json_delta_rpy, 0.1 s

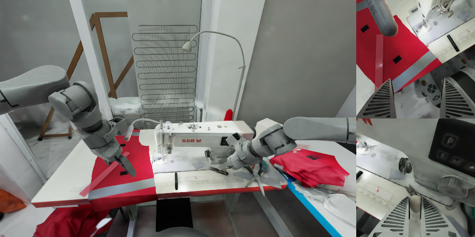R 381 -216 62, 44 23 -87, 45 -89 0, 27. L 291 242 162, 18 -9 -98, -46 -89 0, 119. Base. Camera -117 26 630, 87 -3 -50, -3 -100 1

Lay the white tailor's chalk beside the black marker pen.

{"right": {"position": {"x": 0.8, "y": -0.5, "z": 1.2}, "grip": 0.19}}
